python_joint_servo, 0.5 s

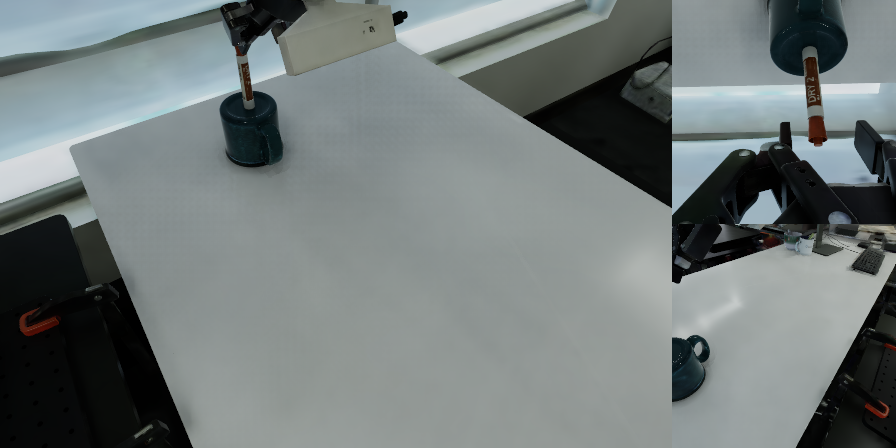R joints 15 11 -7 -126 57 126 -124, 526 220 229, -2 68 -73, -100 -3 0, 50. Camera 284 -313 506, 38 54 -75, 83 -56 2
arm.servo_j([0.260, 0.193, -0.120, -2.205, 0.997, 2.200, -2.157])
arm.gripper.move(0.050)

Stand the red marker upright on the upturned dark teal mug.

arm.servo_j([0.265, 0.171, -0.120, -2.222, 0.977, 2.208, -2.139])
